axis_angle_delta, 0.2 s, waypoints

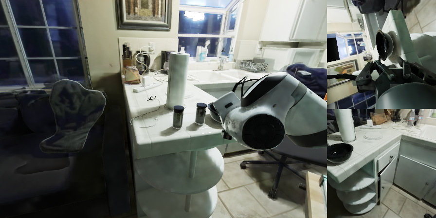R 457 -17 386, 43 -83 -35, -6 37 -93, 64. Camera 299 581 657, 57 -72 -40, -78 -63 2

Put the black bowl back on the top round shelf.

position: -1.2 -1.1 0.2; rotation: -0.15 0.99 0.02 4.9; gripper: 6.4
